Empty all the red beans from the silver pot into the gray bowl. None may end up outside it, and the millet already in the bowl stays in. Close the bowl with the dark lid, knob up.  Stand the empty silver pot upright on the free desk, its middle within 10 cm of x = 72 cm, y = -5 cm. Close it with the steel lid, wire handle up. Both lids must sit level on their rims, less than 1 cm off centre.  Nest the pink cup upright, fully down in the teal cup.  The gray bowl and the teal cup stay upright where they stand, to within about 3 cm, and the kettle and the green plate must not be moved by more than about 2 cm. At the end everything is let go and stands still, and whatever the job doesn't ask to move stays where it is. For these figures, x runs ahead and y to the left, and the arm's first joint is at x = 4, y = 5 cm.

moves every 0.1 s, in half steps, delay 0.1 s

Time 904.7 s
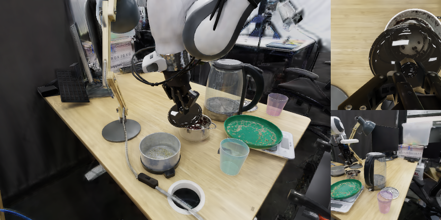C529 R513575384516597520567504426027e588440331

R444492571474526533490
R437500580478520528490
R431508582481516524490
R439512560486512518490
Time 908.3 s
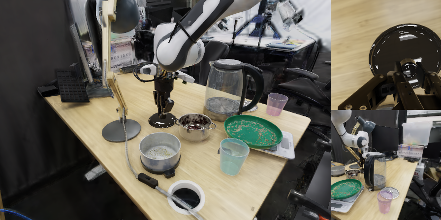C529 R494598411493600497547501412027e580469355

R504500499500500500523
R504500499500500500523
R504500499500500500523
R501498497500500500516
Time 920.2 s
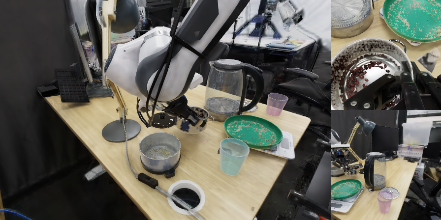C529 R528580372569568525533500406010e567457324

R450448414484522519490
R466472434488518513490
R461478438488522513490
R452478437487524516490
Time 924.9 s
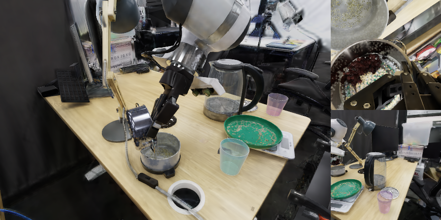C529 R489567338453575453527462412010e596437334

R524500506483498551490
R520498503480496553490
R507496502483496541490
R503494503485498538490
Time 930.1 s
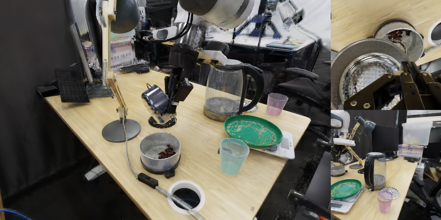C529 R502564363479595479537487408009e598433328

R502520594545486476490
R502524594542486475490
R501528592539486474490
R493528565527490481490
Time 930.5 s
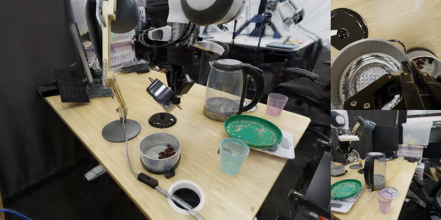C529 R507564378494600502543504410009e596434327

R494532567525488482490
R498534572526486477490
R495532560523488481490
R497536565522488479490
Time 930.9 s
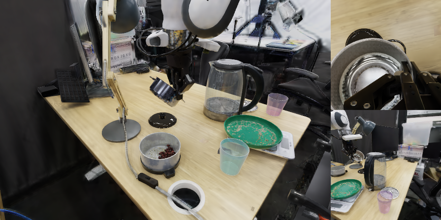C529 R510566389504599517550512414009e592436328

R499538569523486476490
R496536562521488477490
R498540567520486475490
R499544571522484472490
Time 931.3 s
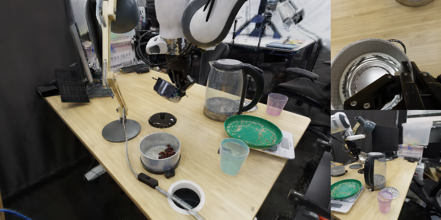C529 R514567400515595529557516419009e588440329

R497544565519486476490
R499548569518484474490
R502552572516482470490
R499550565515484473490
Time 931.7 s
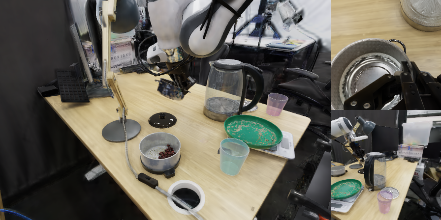C529 R518570411525588540564515425009e583444331

R499552569515482471490
R500554573515480466490
R499552565512480470490
R500556566513480467490
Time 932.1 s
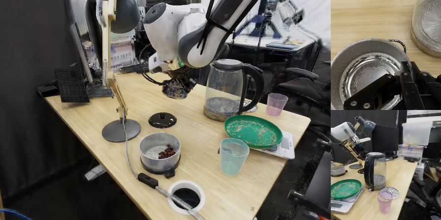C529 R522573422535580549571512431009e577451333

R501558568513480467490
R499556565512480470490
R494568545508484476490
R490574525504486483490
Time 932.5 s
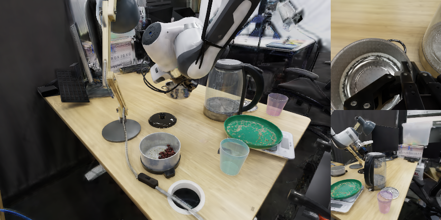C529 R526577433542570558577506436009e572458335

R487574511501490487490
R486568503501490491490
R483562500500492494490
R484556498500492494490
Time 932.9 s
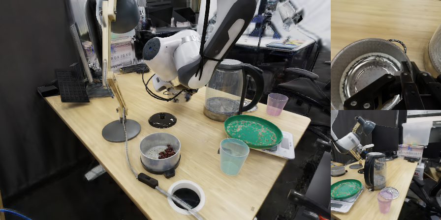C529 R528583436545566561579502439009e569464337

R483554496499494496490
R485554495499494496490
R485554495499494498490
R485554495499494498490
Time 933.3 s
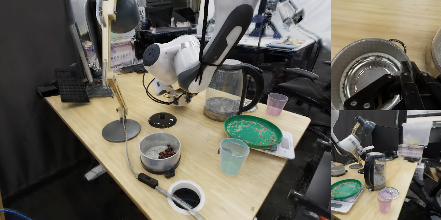C529 R528585437546564561580501440009e568467338

R484548493
R482544492
R482540492
R481538490
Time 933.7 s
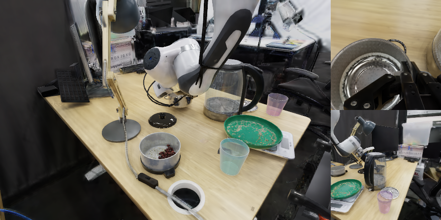C529 R529587438546564562580500440009e567468338

R481538490
R481538490
R483536489
R487528494
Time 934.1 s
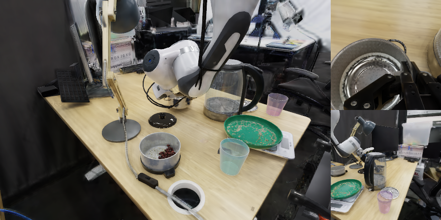C529 R528589437546564562580500441009e567469338

R491516499
R496508501
R498508501
R500506500
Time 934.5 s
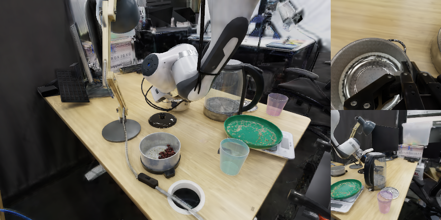C529 R526591437545564563581501441009e566471338

R502506499
R502506499
R502506499
R501506497497500499520
R501506497497500499520
R502506499497500499520
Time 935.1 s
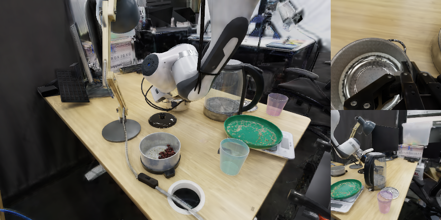C529 R526591437545564563581501442013e566471338

R502502499499500498512
R500494500
R500490500
R500492500
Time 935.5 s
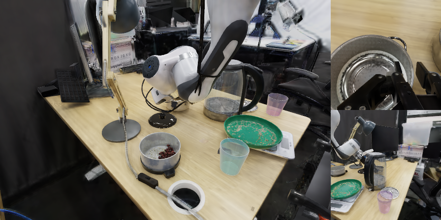C529 R526593437545564563581500442030e565472338

R502492499
R503494497
R503494497
R503494497
R503494497
R499456492494506507500
R494418485489508511500
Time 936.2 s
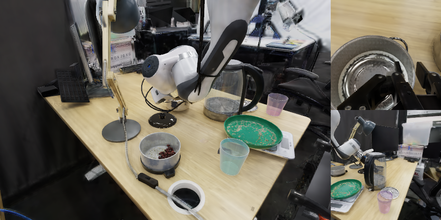C529 R526592437544564563581500442030e566471338

R485416473481516522500
R482428460473520530500
R482454449466522534500
R483476444464524535500
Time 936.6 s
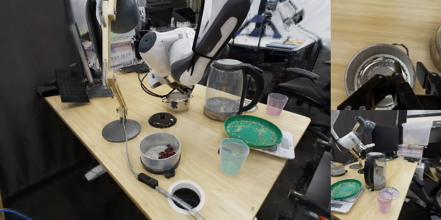C529 R522581436541573554577504436030e570464339

R478492444463524538500
R472500444463524538500
R463506442466524539505
R452510443466522541505
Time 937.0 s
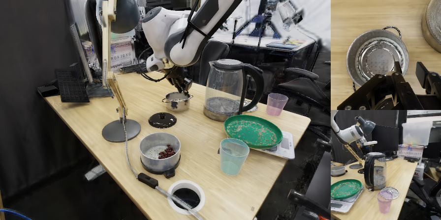C529 R518579429532588534567504426030e576459342

R439520442468522540512
R428528442469522537508
R442526454477516530507
R436534461480516527512
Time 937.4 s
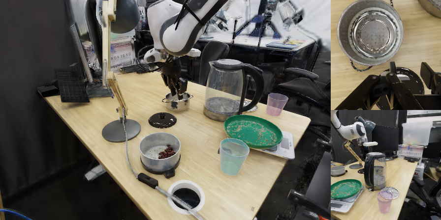C529 R510580420518597516557503418042e580458346

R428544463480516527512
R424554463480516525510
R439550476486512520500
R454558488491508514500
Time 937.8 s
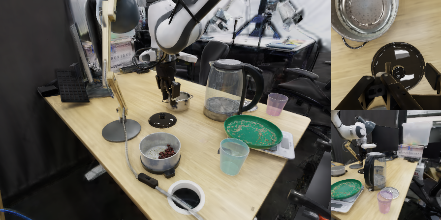C529 R501583413507600505551501414054e580460348

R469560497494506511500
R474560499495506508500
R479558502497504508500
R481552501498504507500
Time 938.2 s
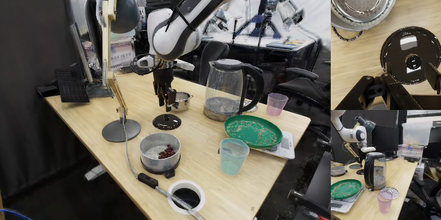C529 R497589411504600501549500413054e579464350

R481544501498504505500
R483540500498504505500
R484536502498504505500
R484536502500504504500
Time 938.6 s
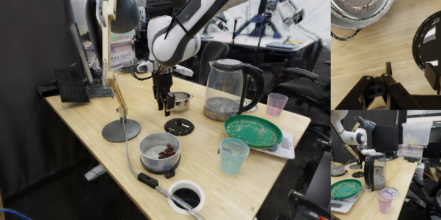C529 R496594411503600500548499413054e578467351

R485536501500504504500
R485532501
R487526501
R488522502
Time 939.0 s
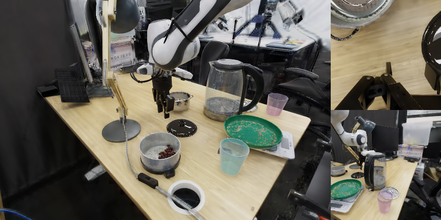C529 R496596411502600500548499412054e577469352

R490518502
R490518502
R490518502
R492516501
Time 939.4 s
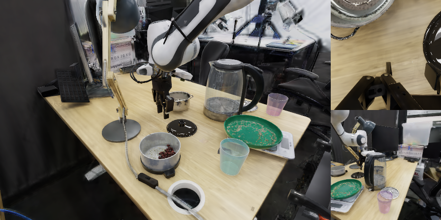C529 R495597411501600500548499412054e577470352

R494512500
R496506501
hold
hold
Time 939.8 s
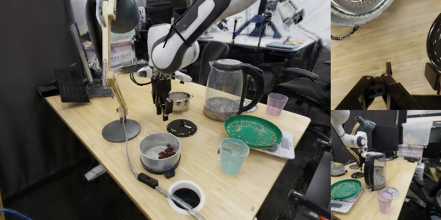C529 R494599411500600500547500412054e577471352

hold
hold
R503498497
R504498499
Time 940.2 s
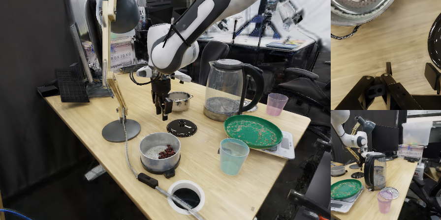C529 R494599411500600500547500412054e577471352

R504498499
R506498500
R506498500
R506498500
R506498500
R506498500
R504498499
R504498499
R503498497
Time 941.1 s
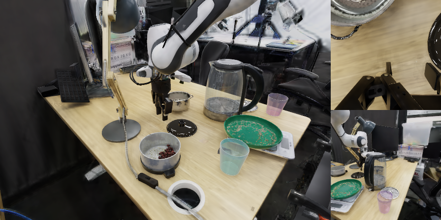C529 R494599411500600500547500412054e577471352

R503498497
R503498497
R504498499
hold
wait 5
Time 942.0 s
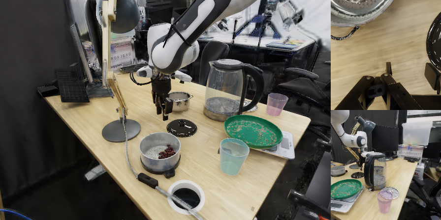C529 R494598411501600500547500412054e577470352

hold
R518468485
R536436471
R557430454
R572434442
R574450442
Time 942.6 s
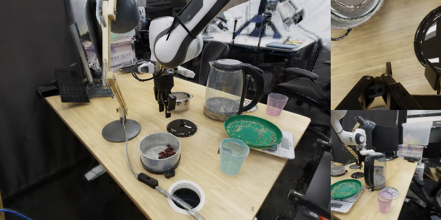C529 R498592408502600500547499412054e579464350

R579474438
R576492436
R568500442
R544516459
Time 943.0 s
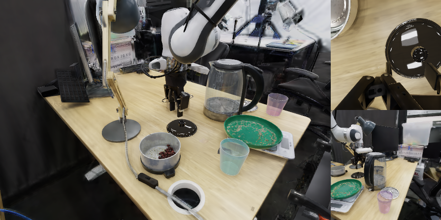C529 R510588400503600500547499412054e585453345

R519526478
R502530493500500506500
R492532501500500506500
R488532507
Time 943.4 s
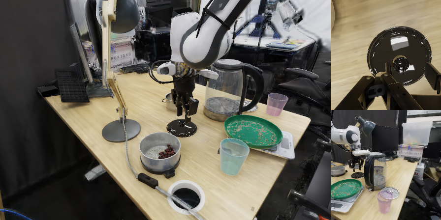C529 R515591395503600500547499412054e587450344

R484532508
R483532511
R481532512
R481532512
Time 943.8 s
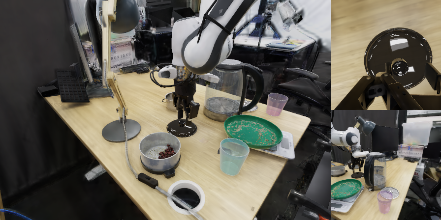C529 R516594394502600499547498412054e586451344

R479528512
R477522513
R477518513
R478514515
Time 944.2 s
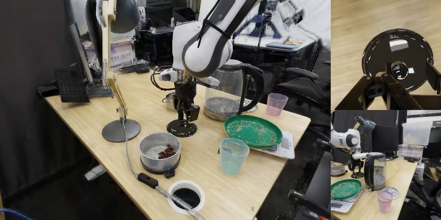C529 R516597394502600499547498412054e585452345

R476512516
R478512515
R478512515
R479512512
R485510510
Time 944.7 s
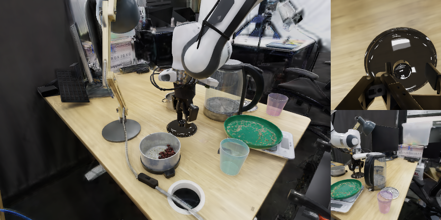C529 R515597395501600500546499411054e585453346

R490506506
R494502502
hold
R501496497
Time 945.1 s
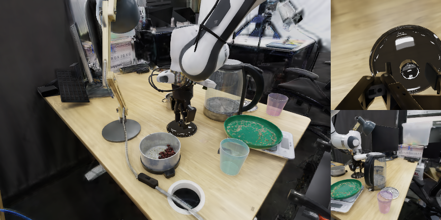C529 R513599396500600500547500412054e584455347

R503496497
R503496497
R503496497
R503496497
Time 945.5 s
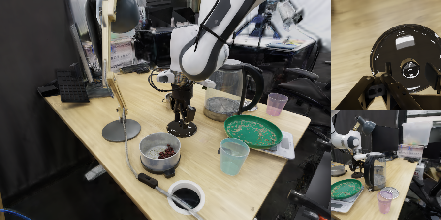C529 R513599396500600500547500412054e584455347

R505496496
R506496498
R506496498
R506496498
R506496498
R505496496
R505496496
R503496497
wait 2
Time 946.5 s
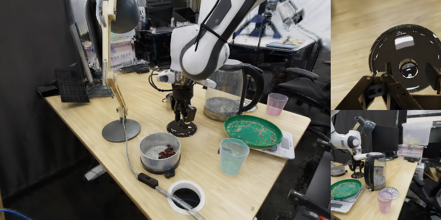C529 R513598396500600500547500412054e585455347

hold
hold
R500502500500500500460
R500502500500500500460
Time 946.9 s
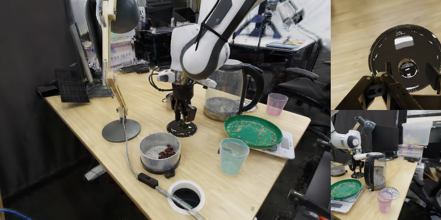C529 R513598396500600500547500412053e585454347

R500502500500500500460
R498502501500500500460
R498502501500500500466
R498502501500500500473
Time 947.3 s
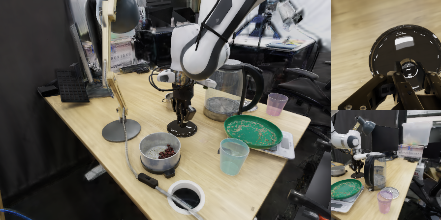C529 R513598396500600500547500412027e585454347

R498502501500500500473
R498502501500500500473
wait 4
R496454491500502500490
R493406481500504500490
R489366459500512500490
R489342438499518498490
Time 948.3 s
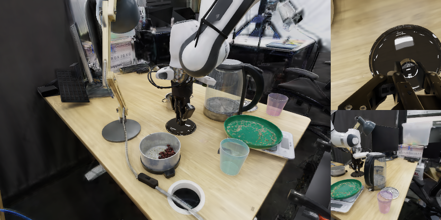C529 R512593396499600501546501411027e586452345

R487370415497526499490
R485410401497530499490
R481448394497532499490
R489478416495526498490
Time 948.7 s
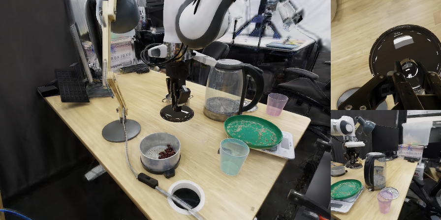C529 R507575386499600502535502406027e590442336

R478490425495526498490
R466494434496528500490
R453494434496530500490
R457494444497526499490
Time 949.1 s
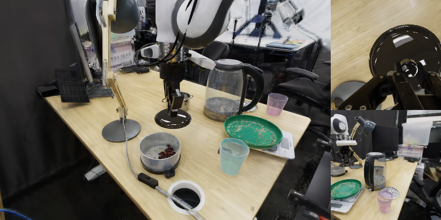C529 R503574374500600501523501403027e589440331

R453496451497522499490
R456498463497520499490
R458500473497518499490
R461504481497516499490
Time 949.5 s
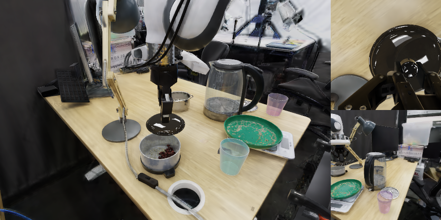C529 R497573366500600502512502401027e587440328

R465506486496512500490
R470508488495510498490
R473506491495508498490
R475506490497508497490
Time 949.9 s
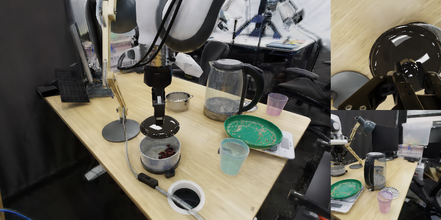C529 R493573363499600502507502400027e585441327

R474504489497508499490
R476504488497508499490
R479504491497506499490
R483504496497504499490
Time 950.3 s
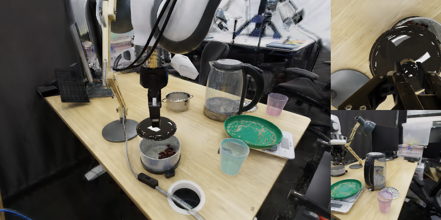C529 R490573361499600502504502400027e583442327

R487504501
R491504504
R493504503
R492504501
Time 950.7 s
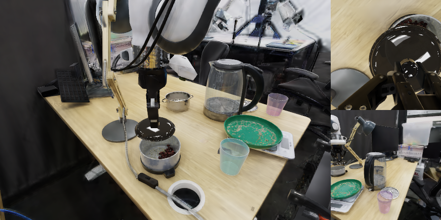C529 R489573361499600502503502400027e583442326

R491504499
R493502498
R496502500
hold
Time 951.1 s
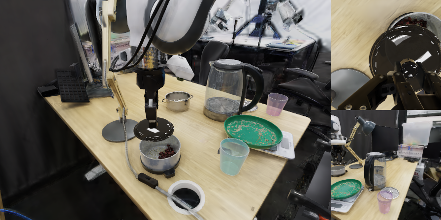C529 R488574361500600501502501400027e582443326

hold
hold
hold
hold
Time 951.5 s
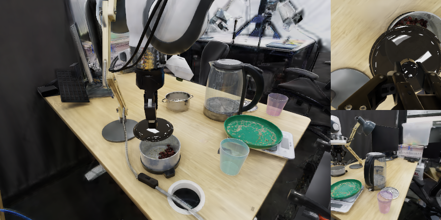C529 R488574361500600500502500400027e581443326

hold
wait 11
R511510485
R520520473
R525526465
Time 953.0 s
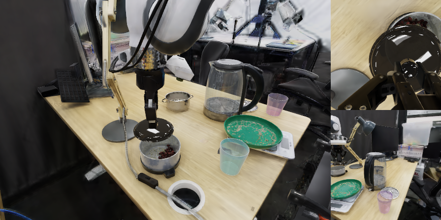C529 R489575361500600500503500400027e581443326

R522524462
R516520464
R509510473
R505508481501504504490
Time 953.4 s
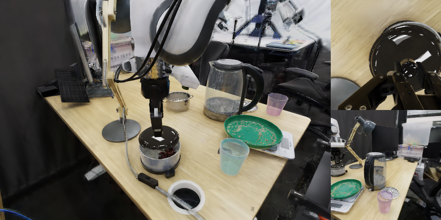C529 R492579357502600499504499400027e581443326

R501508487501504504490
R498512490502504506490
R496510491502504506490
R495514493502504506490
